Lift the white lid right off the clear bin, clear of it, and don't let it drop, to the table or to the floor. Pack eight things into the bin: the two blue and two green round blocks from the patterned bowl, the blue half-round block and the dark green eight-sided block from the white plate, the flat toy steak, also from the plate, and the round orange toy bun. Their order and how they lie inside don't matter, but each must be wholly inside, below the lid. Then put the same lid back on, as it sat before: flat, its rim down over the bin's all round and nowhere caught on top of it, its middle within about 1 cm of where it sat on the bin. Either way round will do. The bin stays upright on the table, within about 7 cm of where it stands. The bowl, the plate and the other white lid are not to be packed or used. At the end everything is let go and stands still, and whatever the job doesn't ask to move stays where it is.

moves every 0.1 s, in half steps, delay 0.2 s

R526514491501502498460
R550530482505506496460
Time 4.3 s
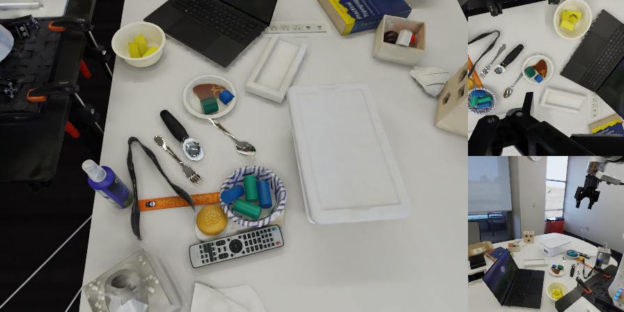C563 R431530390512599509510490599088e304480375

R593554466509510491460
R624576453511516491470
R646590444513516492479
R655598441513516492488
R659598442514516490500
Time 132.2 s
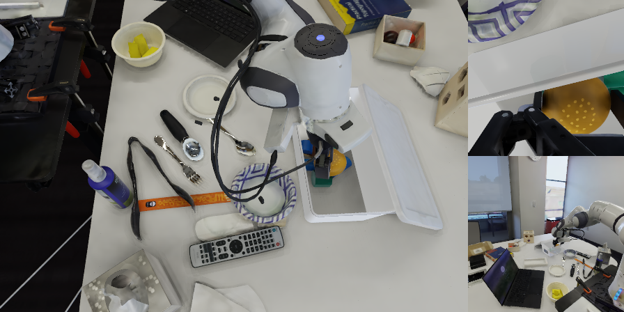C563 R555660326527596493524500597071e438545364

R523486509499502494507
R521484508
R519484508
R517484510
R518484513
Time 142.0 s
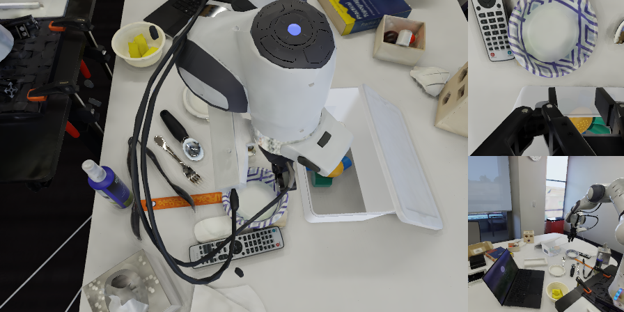C563 R522633310509599509488492599045e426506350

R493494513506506499500
R491494509
R490494503
R493492503
R496494502
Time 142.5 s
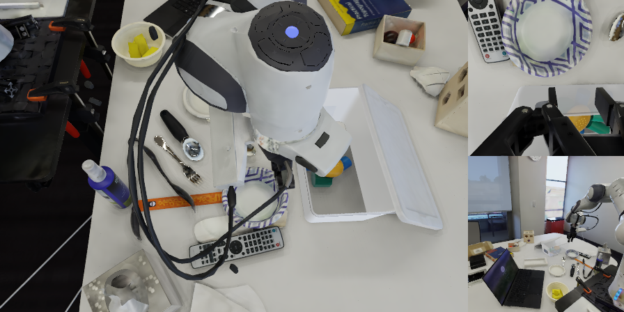C563 R522633311510599511491489599045e426506350

R499496502
hold
hold
hold
hold
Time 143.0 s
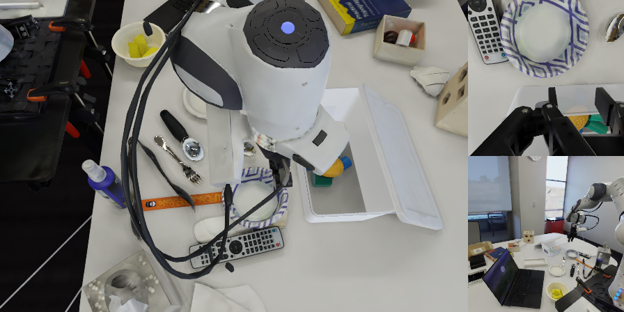C563 R521632312510599512491489599045e425505350

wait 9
R504502501e503504502
R512502504501504498500e505506503
R522502511503510495500e508510506
R539504518507518490500e512514511
R554504524510524485500e517520514
R570504526512532484500e522526518
R580508525513538482500e525534520
R589510524515544479500e530540524
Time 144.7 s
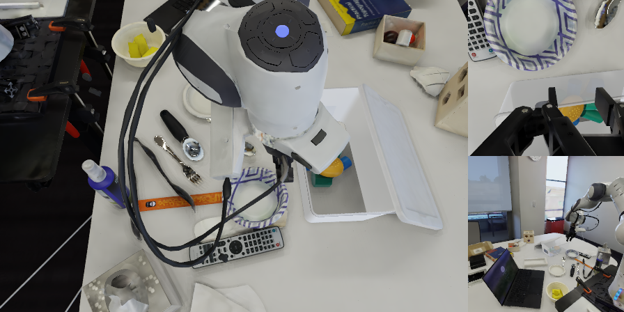C563 R525631316515597517500483599045e426505351

R596510524516548477500e532546528
R599510524516552477500e532550530
R600508522519554477500e533552533
R600508522521558478500e533554533
R596508520523560477500e532556535
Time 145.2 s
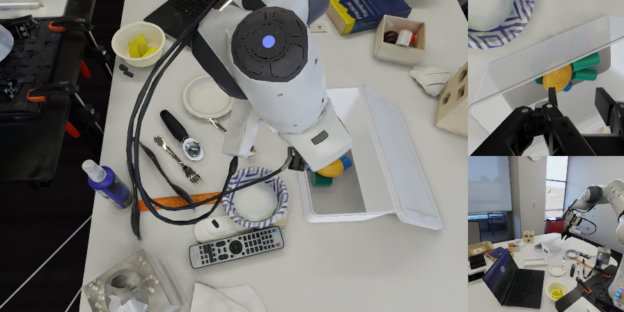C563 R540630323534591523524468591045e429509355

R592508516525560479500e530558536
R586510514525560479500e529560538
R580512512526560481500e528560540
R573514515527560483500e525560540
R566516515526558484500e525560540
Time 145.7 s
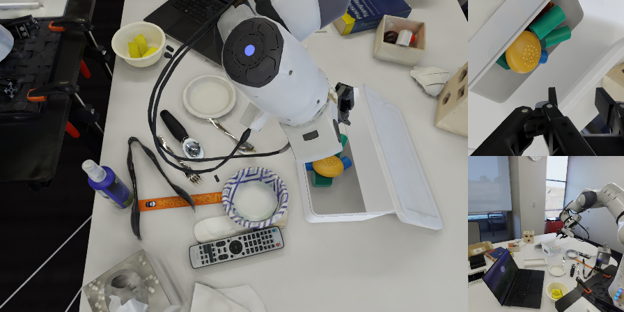C563 R554629329555580523550447569045e433515361

R558518515526556487500e523558541
R550520513525554489500e519556538
R542520513525550489500e518554537
R537522514523546489500e516552533
R531522512520540492500e514548529
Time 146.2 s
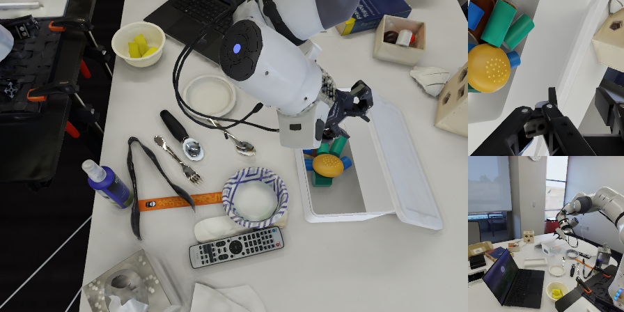C563 R564630334569570516563430535045e436522367

R525522510516536494500e510546527
R521520508513530495500e510540524
R517518504510524497500e508536520
R514514500504516498500e507530515
R511512495501510498500e505526511
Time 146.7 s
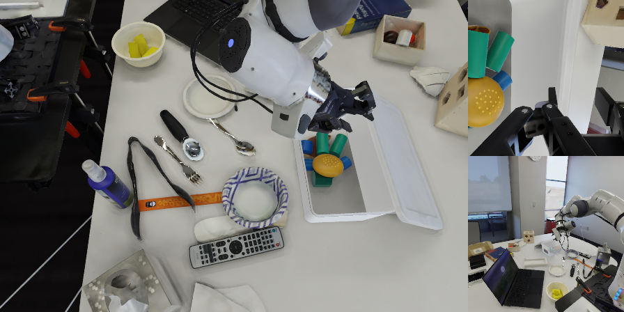C563 R567632338575565509565424509045e438526372

R509510494498506499500
R507510493
R508508496
R507508497
R506508499
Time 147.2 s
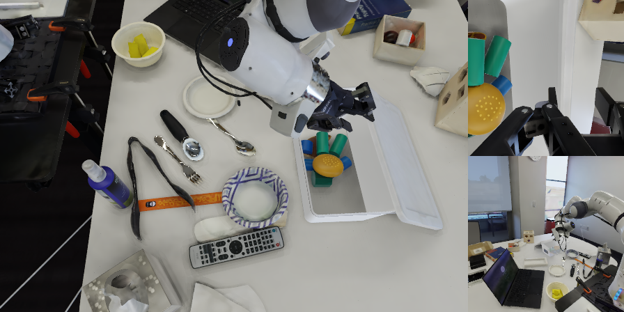C563 R568633338576564507564423504045e438528373

R504508498
R504504498
R502502497
hold
hold
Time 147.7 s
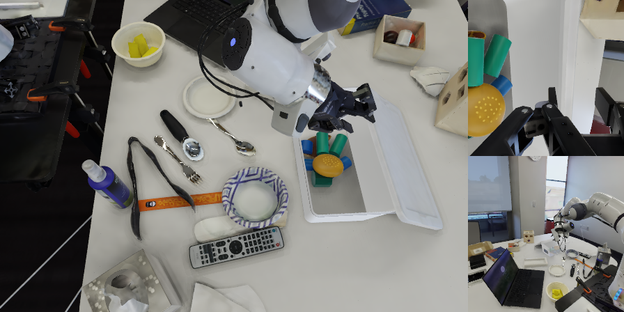C563 R569634338576564506564424505045e439530374

hold
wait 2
R515514503
R529526504502502501500
R531530505
R535536503
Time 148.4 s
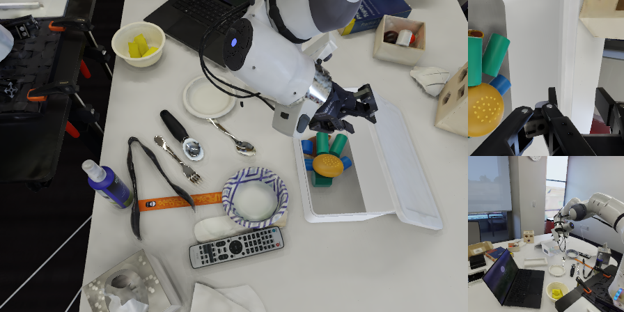C563 R569635338576564506564423504045e439532374

R535534503
R534530500
R529524501
R524520500
R522518501
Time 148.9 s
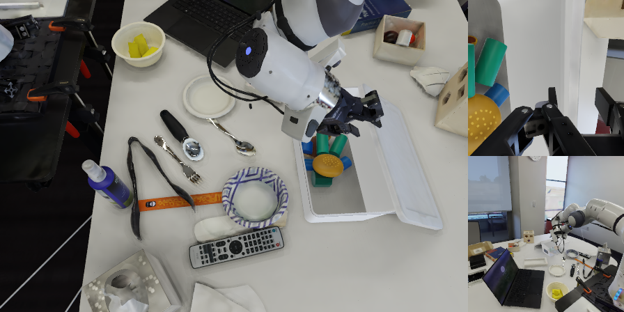C563 R574639338576565506565424502045e439542374

R522516501
R520516502
R520518502
R518518503
R512514501
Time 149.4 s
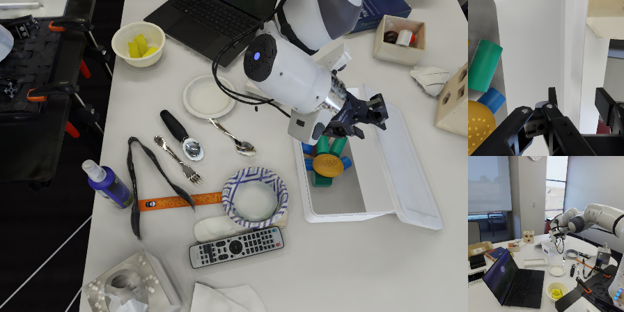C563 R578642338576564505564424502045e439549374

R507510500
R504506498
R502504497
R502504497
R500504497
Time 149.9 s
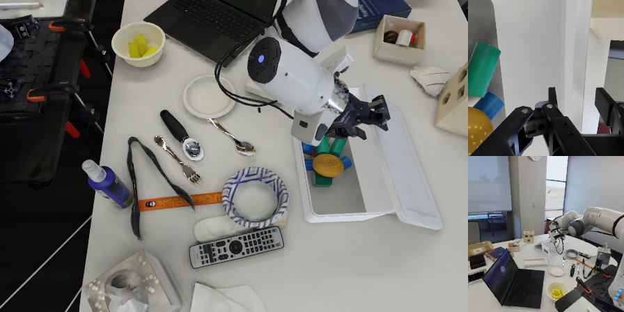C563 R579643339577564505564423503045e438554373

R500504497497500500460
R500504497500500500460
R500502497500500500460
R501500498500500500468
R501498498500500500477
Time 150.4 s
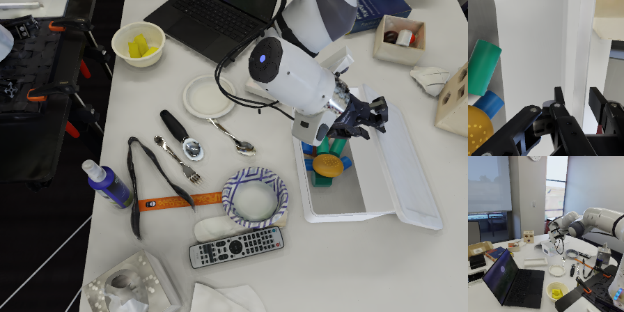C563 R580644339576565505565424504027e438555373

R498502499500500500486
R497502498500500500488
R497502498500500500488
R498502499500500500488
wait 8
R497474500
R496448499
R486400500501500491490
R476356503503500482490
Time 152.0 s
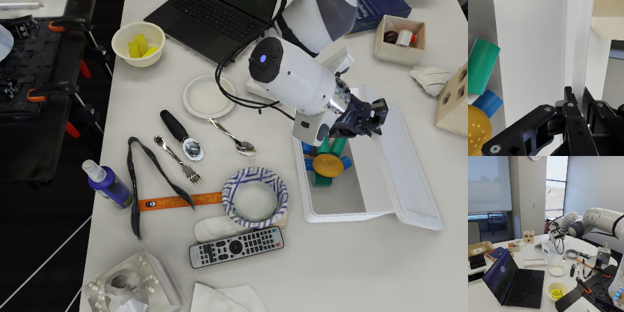C563 R580643338576565505564424505011e438554373

R449360506506498477490
R433382511505498479490
R392400517505496476490
R356430520506494475490
R323448514506494470490
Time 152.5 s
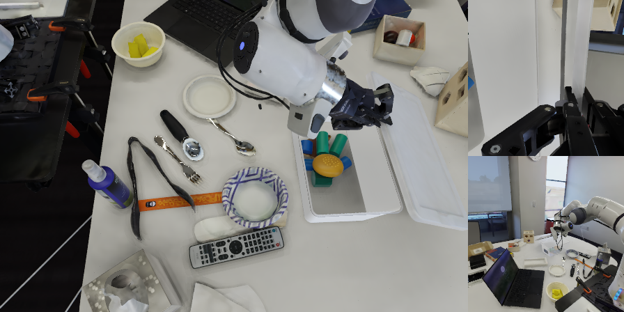C563 R577627335584554502554416504011e439534372

R302478502505498476490
R278520494506502485490
R281552496507504493490
R311542503506504492490
R382496504504502488490
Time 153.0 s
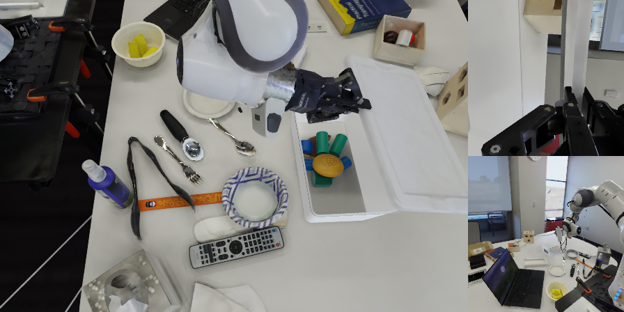C563 R559619336593537506537407504011e433511369

R439458503501502488490
R476442500500504490490
R491440496500504490490
R495448497501504491490e481464496
R494456498500502493490
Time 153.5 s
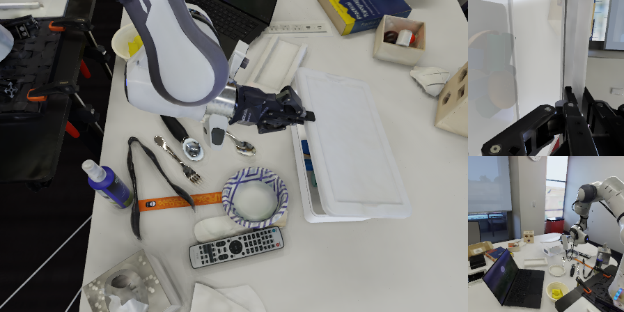C563 R540628336593536507536407503011e430505368

R492466497501502496490
R492478497
R495488497
R498498496
R501504498
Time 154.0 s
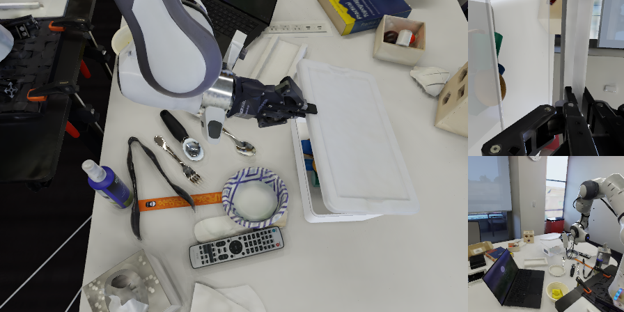C563 R539622336594534506533406502011e428501368

R503506500
R504506501
R504504501
R506504499
R506504499
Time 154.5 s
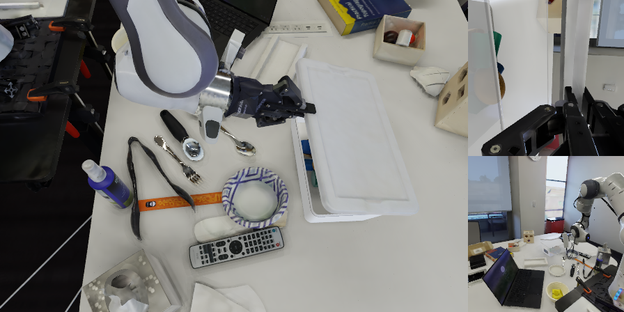C563 R539621336594533506533406502011e427500368

R506504499
R503520500500502500490
R502536501500504500490
R497550500
R494558501
R490552497e513532478
R487542493e508524471
R484534491
